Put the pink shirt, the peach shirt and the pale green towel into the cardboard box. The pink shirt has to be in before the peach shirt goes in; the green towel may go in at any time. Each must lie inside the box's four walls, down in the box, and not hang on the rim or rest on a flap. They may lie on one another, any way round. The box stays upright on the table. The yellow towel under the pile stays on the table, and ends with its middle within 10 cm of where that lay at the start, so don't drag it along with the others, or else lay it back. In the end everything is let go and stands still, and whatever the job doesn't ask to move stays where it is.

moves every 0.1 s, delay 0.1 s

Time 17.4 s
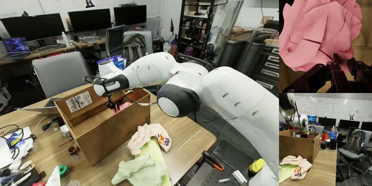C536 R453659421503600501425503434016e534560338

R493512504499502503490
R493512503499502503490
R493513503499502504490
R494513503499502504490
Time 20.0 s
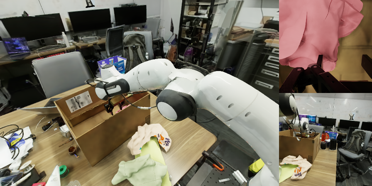C536 R451666421500600500424499435066e534566340

hold
hold
hold
hold
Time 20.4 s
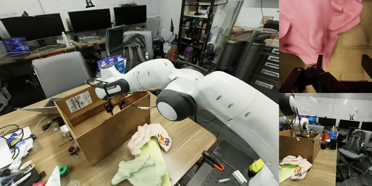C536 R451666421500600500424499435066e534566340

hold
hold
hold
hold
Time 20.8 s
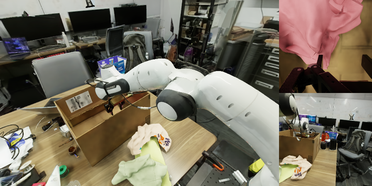C536 R451666421500600500424499435066e534566340

hold
hold
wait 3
R501484498500499500500
R503467496500497500500
